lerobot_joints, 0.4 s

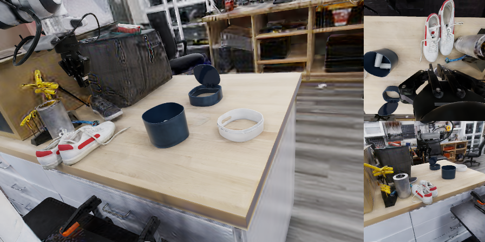R joints 16 10 19 -119 -6 129 37, 484 318 220, 1 -1 -100, 1 100 -1, 20. Camera -24 -415 431, 72 52 -47, 48 -85 -21
{"j1.pos": 15.6, "j2.pos": 10.4, "j3.pos": 18.6, "j4.pos": -118.6, "j5.pos": -5.6, "j6.pos": 128.7, "j7.pos": 36.6, "grip.pos": 22}

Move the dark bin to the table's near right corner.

{"j1.pos": 13.4, "j2.pos": 9.5, "j3.pos": 14.7, "j4.pos": -121.0, "j5.pos": -4.1, "j6.pos": 130.1, "j7.pos": 48.8, "grip.pos": 23}
